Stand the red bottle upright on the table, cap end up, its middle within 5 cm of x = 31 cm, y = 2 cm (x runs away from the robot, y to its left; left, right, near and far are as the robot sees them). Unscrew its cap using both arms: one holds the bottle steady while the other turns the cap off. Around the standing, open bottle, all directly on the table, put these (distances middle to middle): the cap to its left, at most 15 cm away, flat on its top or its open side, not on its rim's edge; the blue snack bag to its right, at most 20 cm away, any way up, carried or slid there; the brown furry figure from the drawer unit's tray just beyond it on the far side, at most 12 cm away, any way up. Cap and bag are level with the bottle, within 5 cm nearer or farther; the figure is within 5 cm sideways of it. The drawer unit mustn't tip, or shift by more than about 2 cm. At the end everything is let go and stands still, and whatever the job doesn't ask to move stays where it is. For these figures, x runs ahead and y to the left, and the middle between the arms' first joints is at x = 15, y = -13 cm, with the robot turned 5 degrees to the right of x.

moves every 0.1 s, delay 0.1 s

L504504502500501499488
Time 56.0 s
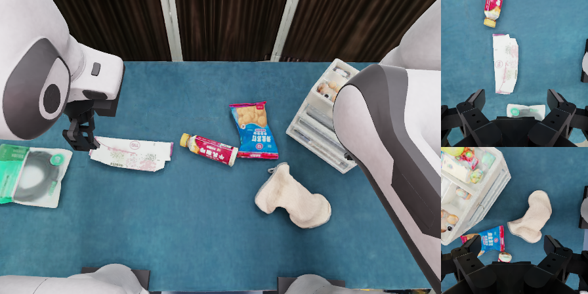C570 R561638306499600501495501400085e557555187 L439641311499600499493499400085e432554195

L509508503500502498488
L521520508499503495491
L529527511498504494500
L537536516498506492500
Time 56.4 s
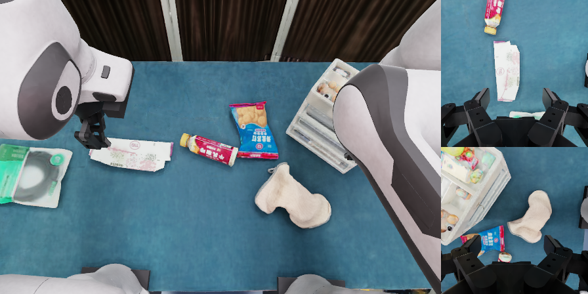C570 R561638306499600501495501400085e557555187 L446648314504600497489498401073e431552201

L541539517499507490500
L543541518499507489500
L543541517498507490500
L544540518498507490500
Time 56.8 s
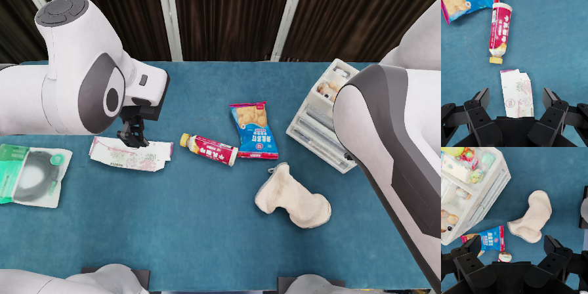C570 R561638306499600501495501400085e557555187 L464666321518598494478498403073e432548221

L544539519498507490500
L537535517498506491500
L532529514499505492500
L521518510500503494500
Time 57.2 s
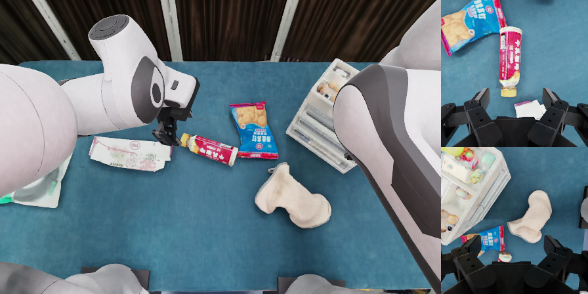C570 R561638306499600501495501400085e557555187 L480681327529595489468499405073e438548242

L513511506500502497500
L505504502
L503501501
hold
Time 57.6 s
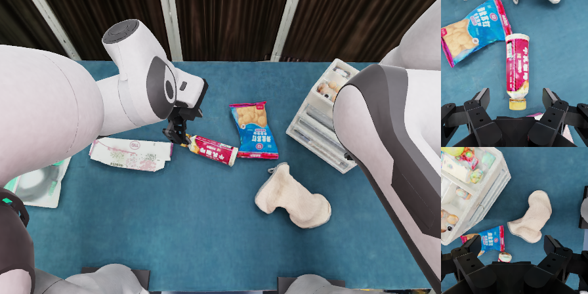C570 R561638306499600501495501400085e557555187 L483683329531594489466500406073e440550248

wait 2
L503505499
L505511498
L510525496
L514534494500500499500
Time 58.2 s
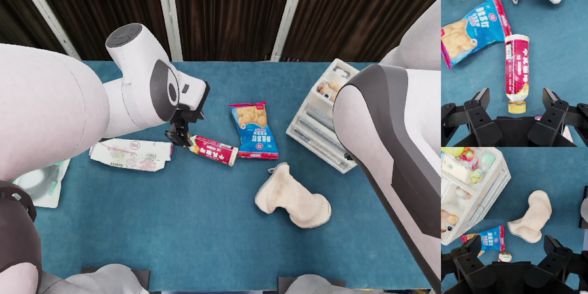C570 R561638306499600501495501400085e557555187 L485688328532594488466500406073e443551252

L517541493
L517541495
L514534497
L511528498
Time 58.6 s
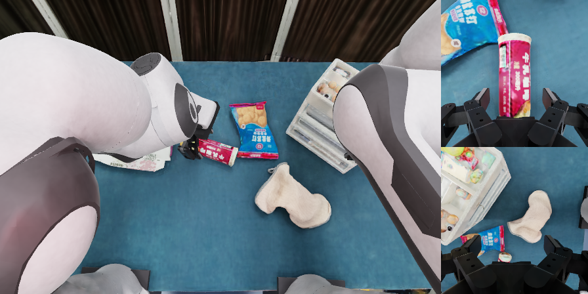C570 R561638306499600501495501400085e557555187 L492705324532594488466499406073e449556262

L507518500
L506514500
L503506501500500500460
L501501501499500500460
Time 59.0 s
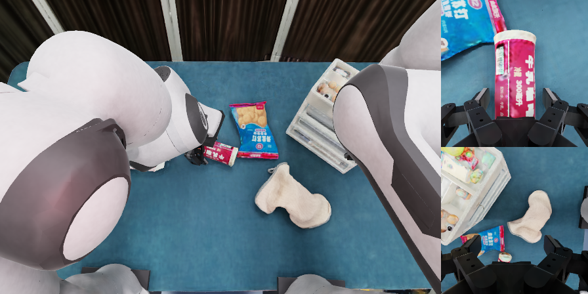C570 R561638306499600501495501400085e557555187 L494711324532594488466500406069e452560268

L500499501500500500460
L500499500500500500460
L500500500500500500460
L500500500500500500460
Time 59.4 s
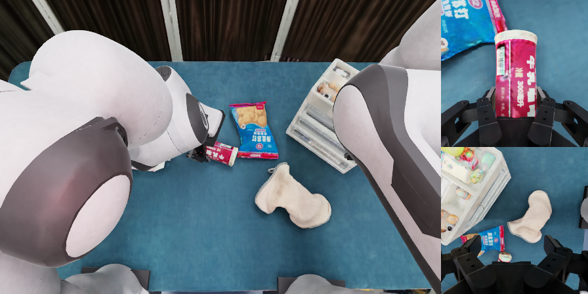C570 R561638306499600501495501400085e557555187 L494711324532594488467499406050e452560268

L500500500500500500460
L500493499499499500490
L499486498497498501490
L498468496494494503490
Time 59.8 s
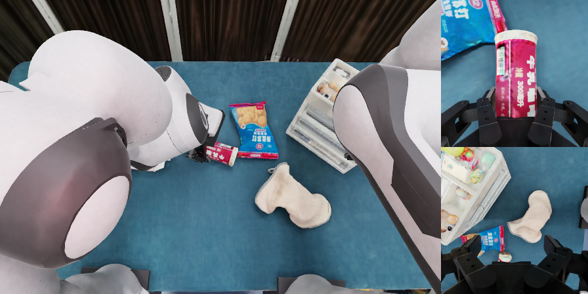C570 R561638306499600501495501400085e557555187 L494709324532594487468497405050e451558265

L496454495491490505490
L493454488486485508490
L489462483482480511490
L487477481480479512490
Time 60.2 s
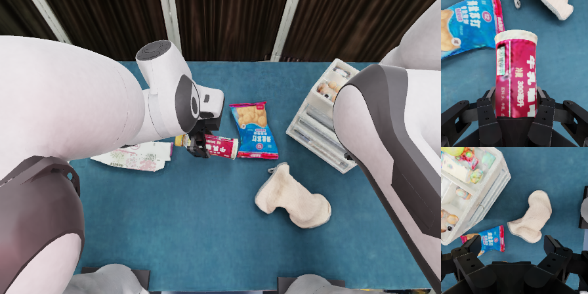C570 R561638306499600501495501400085e557555187 L491692319526593475493476403050e446552255

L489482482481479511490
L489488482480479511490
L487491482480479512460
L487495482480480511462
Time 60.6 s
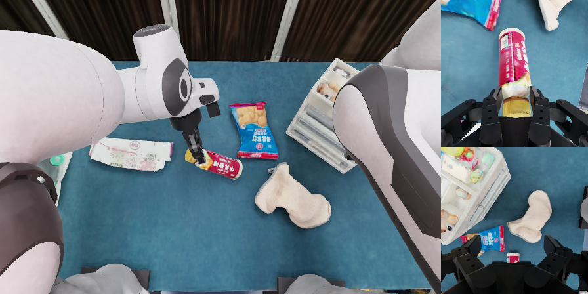C570 R561638306499600501495501400085e557555187 L486686310523586455530450419029e443552253

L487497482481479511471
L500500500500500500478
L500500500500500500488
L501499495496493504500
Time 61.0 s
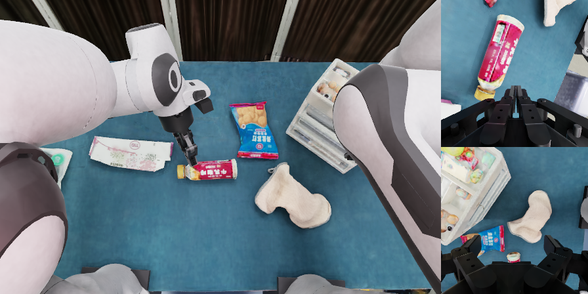C570 R561638306499600501495501400085e557555187 L484685307524583449545444430001e443552255

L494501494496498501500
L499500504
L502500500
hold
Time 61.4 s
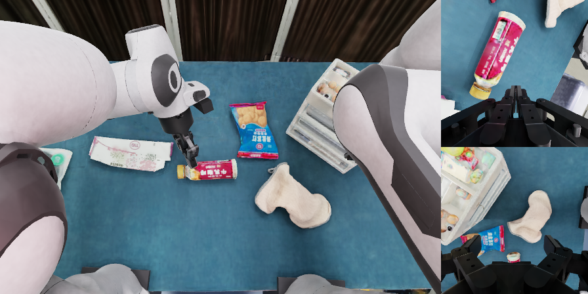C570 R561638306499600501495501400085e557555187 L483686306524581447546442433001e443552255

hold
hold
hold
hold
L501500500502501499540
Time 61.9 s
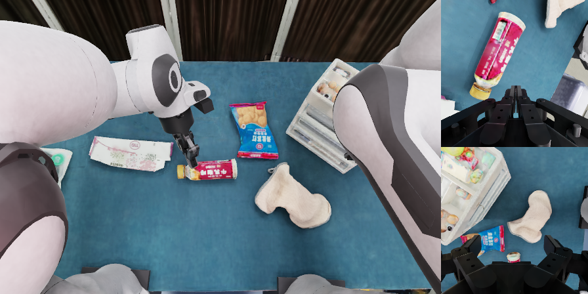C570 R561638306499600501495501400085e557555187 L483686306524581447546442433001e443552255

L501500500505503499540
L501502500512506497540
L501503500516508495540
L500504500521510493540
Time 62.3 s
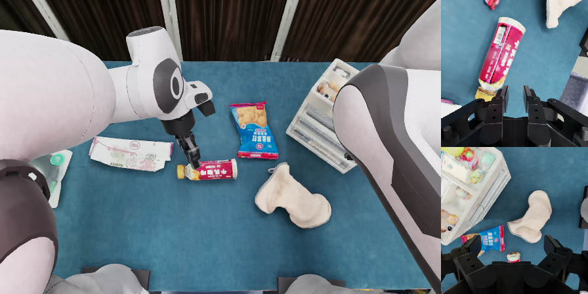C570 R561638306499600501495501400085e557555187 L483686307523587457538451421031e441550249

L501504501524512492540
L502504500526512492533
L503505499525513492525
L502504500522511492516
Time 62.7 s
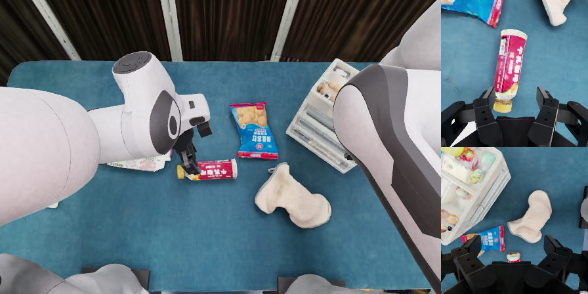C570 R561638306499600501495501400085e557555187 L484688308528595486516481403066e438548238

L501504501518509493507
L501502501512506496500
L501501500508503498500
L501499501504502499500
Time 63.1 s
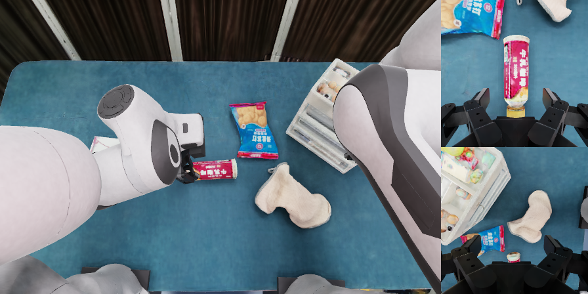C570 R561638306499600501495501400085e557555187 L485689308534594501506499400073e436547235

hold
hold
hold
hold
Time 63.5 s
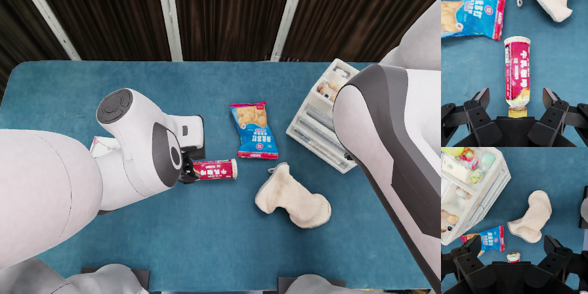C570 R561638306499600501495501400085e557555187 L485689308534594502506500400073e437548236

L502506499
L504513499
L510529500
L515540502
L516541502500500500500
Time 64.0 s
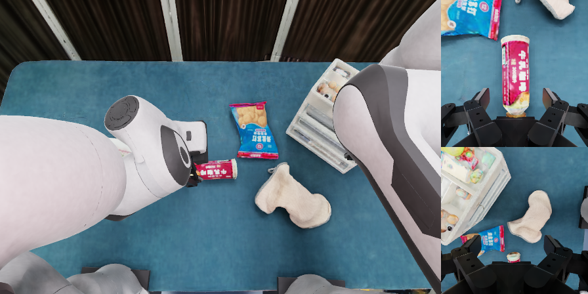C570 R561638306499600501495501400085e557555187 L488699307534594502506500400073e444550244

L514534503
L509522503
L505518501
L503509501500500500460
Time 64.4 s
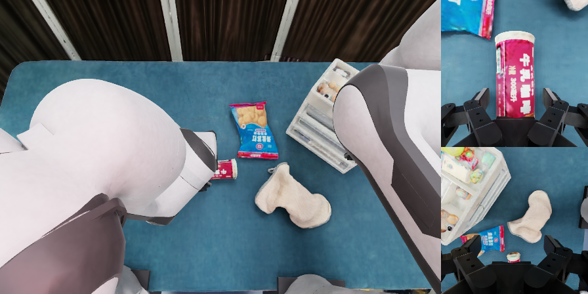C570 R561638306499600501495501400085e557555187 L492710308534594501505500400073e455555256

L501502502500500500460
L499499501500500500460
L499500499500500500460
L499500499500500501460
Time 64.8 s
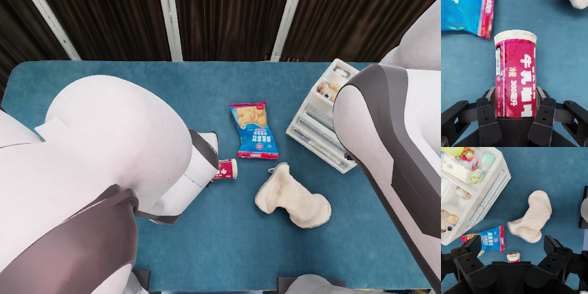C570 R561638306499600501495501400085e557555187 L493711308535594502505500400050e457556257

L499500499500500501460
L499500499500500501460
L499501499500500500460
hold
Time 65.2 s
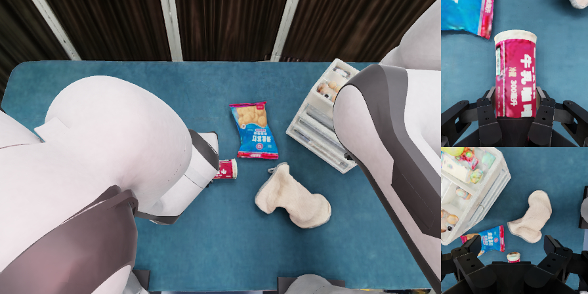C570 R561638306499600501495501400085e557555187 L493711308534594502505500400050e456555257

L499494499499498500490
L499487498497497501490
L498469496494495502490
L498455496491492502490
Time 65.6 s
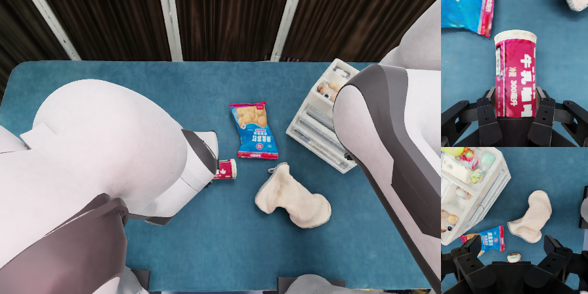C570 R561638306499600501495501400085e557555187 L492706307533595499510496401050e452553252

L493454490485485505490
L488459486479479507490e461488464
L485470484475476509490e474494477
L483474485474476510490e482497485
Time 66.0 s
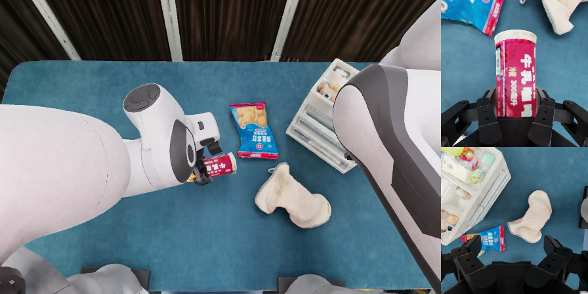C570 R561638306499600501495501400085e557555187 L489692302529594483535473410050e440548241

L483481486475477509490
L487488488478479508490
R495500504500497500500 L489493488479480507490
R491500508499495500500 L489494489479480507490
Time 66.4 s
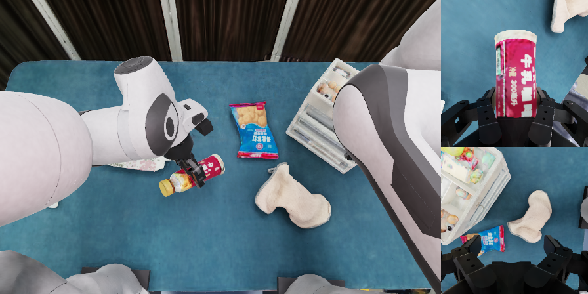C570 R561638306499600501497501400085e557554189 L483686295527587460566453442050e437548240

R479499521498489499500 L488494490479479506490
R470499530498483499500 L488495489479479506490
R460500539498478499500 L489495488478480506490
R458502541497475499500 L489495489478480506490
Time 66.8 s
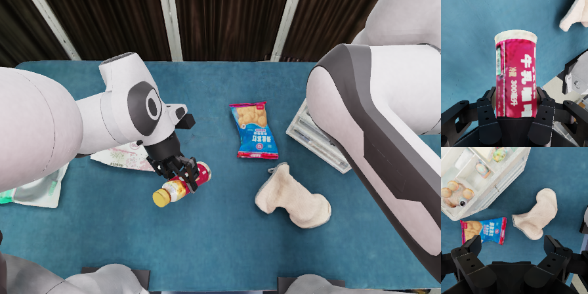C570 R548638317501600499522498402085e558550201 L477685289534574443584448483050e437549246

R459511544496475498500 L490494490479479506490
R463520545497474498500 L489494490479479506490
R472535541497476498500 L489494489479479506490
R479542537498478498500 L489496489479479506490
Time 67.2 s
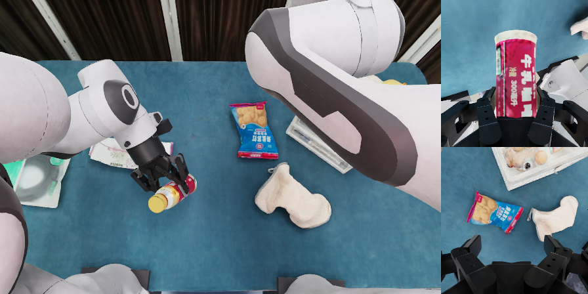C570 R532647334505600495557493418085e556548225 L472683283548558434587459527050e437551252

R488550531498481498500 L489497489479479506490
R492554527499484499500 L489497487478479506490
R498557522499486499500 L489501486479479506490
R499557522499487499500 L490504485479479506490
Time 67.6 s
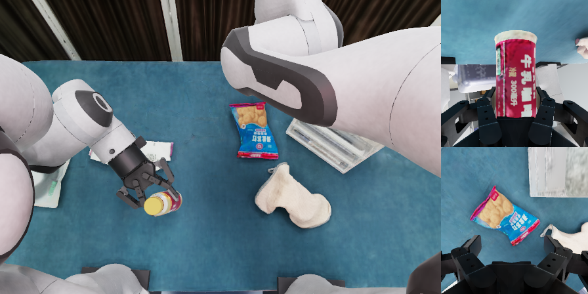C570 R528670345508599494576490436085e552552247 L467683277564542436575483563050e435553259

R500550519499489499500 L494515482483483505490
R499542518499490499500 L498523480487487503490
R500526512500493499500 L503522486494493502490
R499516508500496500500 L503515493
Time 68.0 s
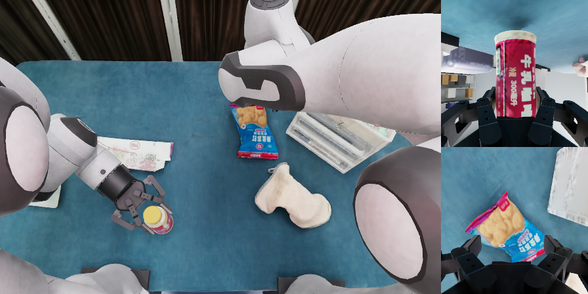C570 R528689351510599493584487448085e550557261 L465692268574534442562501579050e435556266

R500505504 L503504502
R500501502 L502500502
L501499502
L500499503
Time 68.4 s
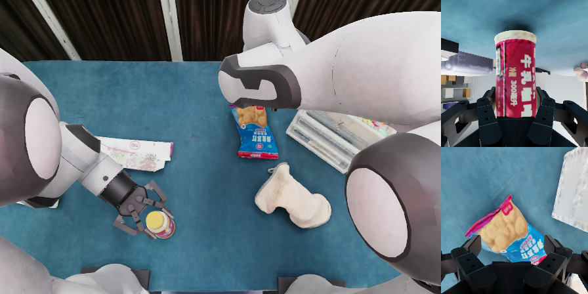C570 R528690352510599493585488449085e549559263 L466693268574535442562501579050e436558269

L501499502
hold
hold
L500503501
L500505501
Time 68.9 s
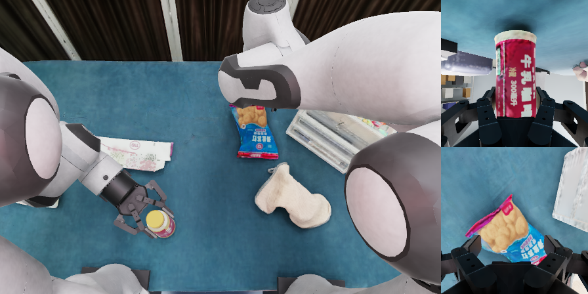C570 R528690352510599493585488449085e549559263 L466693268574534442561501579050e436558270

L500507500
L500508500
L500505500
L500506501
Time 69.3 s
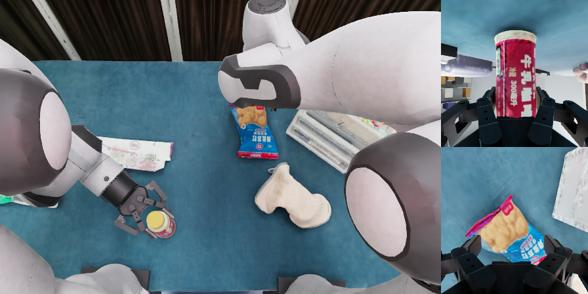C570 R528690352510599493585488449085e549559263 L466695268574534442561501579050e436559272

L500500500500500500490
hold
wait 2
R502505505
R503511510
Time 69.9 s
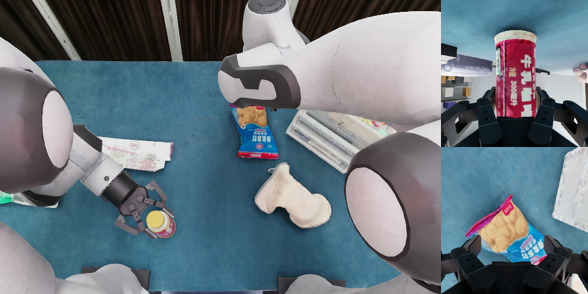C570 R528691353510599493585488449085e549561266 L466695268574533442561501579050e437560272

R507526520
R509536527500499499500
R506540520
R501537510
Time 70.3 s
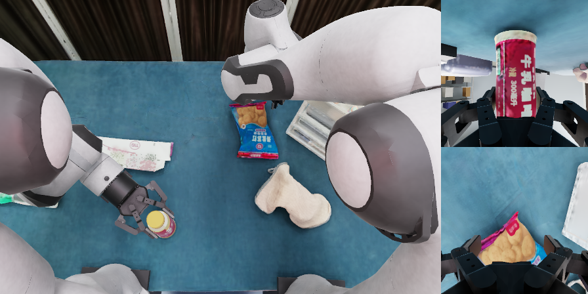C570 R530705361511599493586487450085e548567274 L466695268574533442561501579050e436560272

R499525501
R501518501
R500507498
R497501494
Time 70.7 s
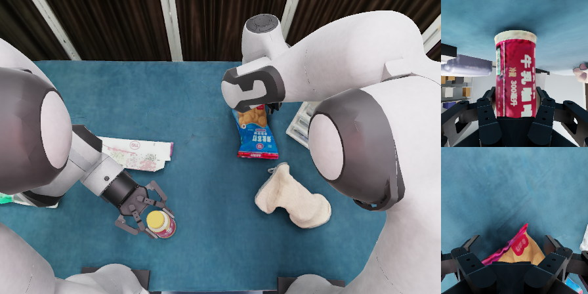C570 R530713361511599493586487450085e547572280 L466695268574534442561501579050e436560272

R491498485
R487499477
R480499469
R475499466500501500500
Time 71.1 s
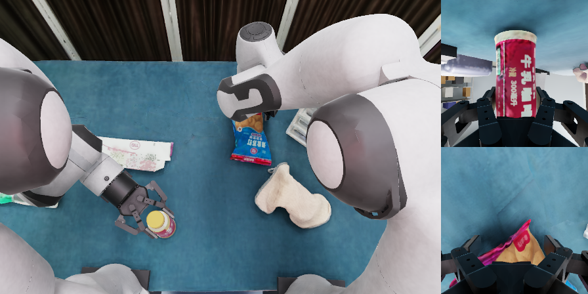C570 R524713353511599493586487450085e545570277 L466695268574534442561501579050e436560272

R470498461
R469499459501502500500
R474499455
R479499452
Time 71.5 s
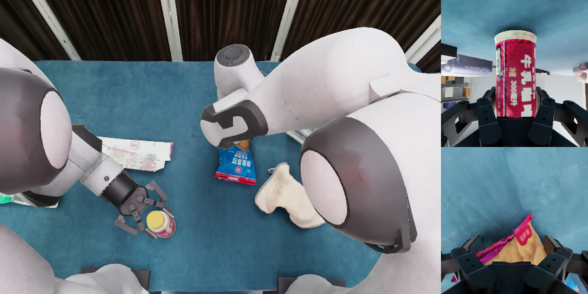C570 R511713336511599493585487449085e542565270 L466695268574534442561501579050e436560272

R487499450500501500500
R491498449
R494499448500502500500
R495498447
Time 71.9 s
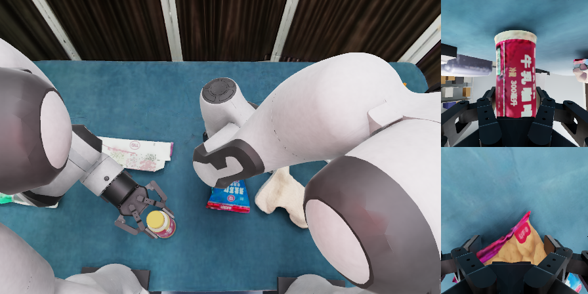C570 R507713314511599493584487448085e540560261 L466695268574534442561501579050e436560272

R496499450
R497499454
R498499464501501500500
R499499471
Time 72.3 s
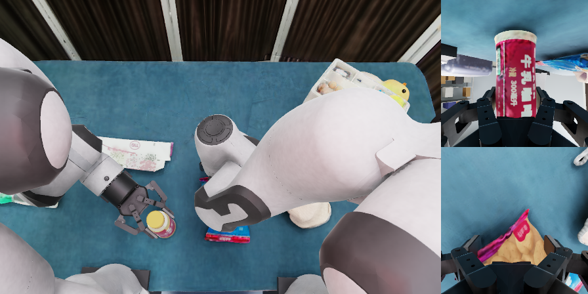C570 R505713295511599493584487447085e540556253 L466695268574534442561501579050e436560272

R500499482
R500499488
R500499495
R501499497
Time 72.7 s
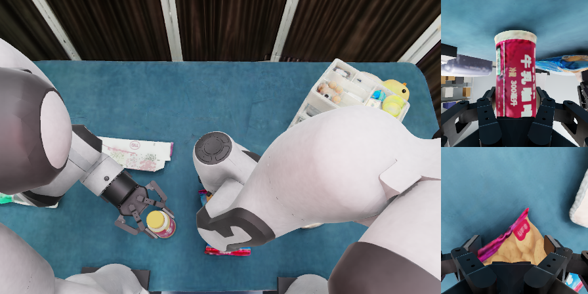C570 R504713290511599493584487447085e540554250 L466695268574534442561501579050e436560272

hold
hold
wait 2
R502492501
R502486503
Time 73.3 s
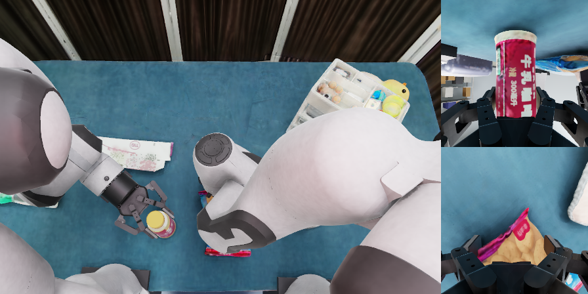C570 R505712290511599493583487446085e541553247 L466695268574534442561501579050e436560272

R503466504499503502474
R502453504499506503474
R496441498498516508478
R488440490497525512486
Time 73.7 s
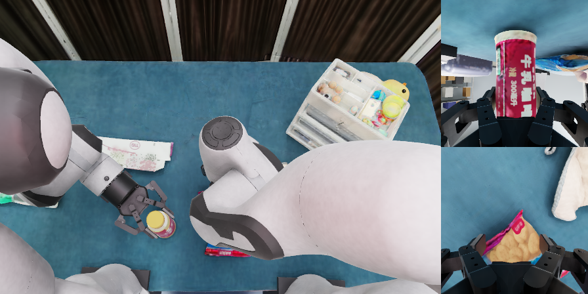C570 R505694292504600492576492435065e549549231 L466695268574534442561501579050e436560272

R483443485496527515495
R483445486496528515500
R477454483497528515500
R471462479497528515500
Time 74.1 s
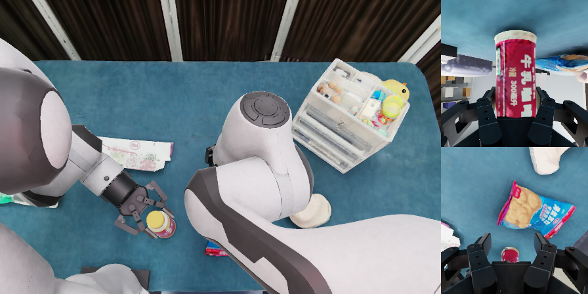C570 R497670287478597491542501409059e562549206 L466695268574534442561501579050e436560272

R461477472497528514500
R454486470497529514500
R452498469498525513500
R455503471499522511500
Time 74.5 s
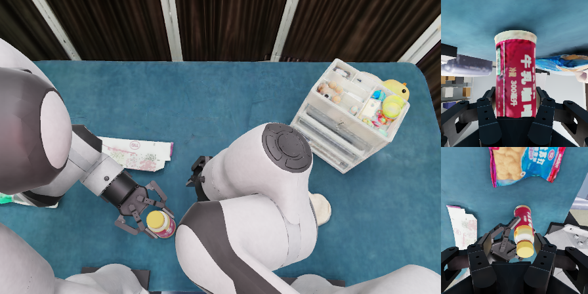C570 R479663275456590501501501400059e570552196 L466695268574534442561501579050e436560272

R469504481499515507500
R479503488500508504500
R491501498499504502500
R496500499e495500498
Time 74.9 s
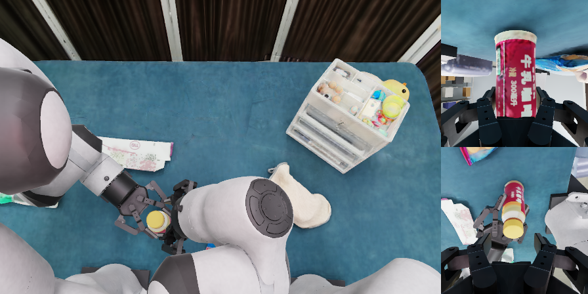C570 R470664269450587508485500401059e571552197 L466695268574534442561501579050e436560272

Re497501496
hold
hold
hold
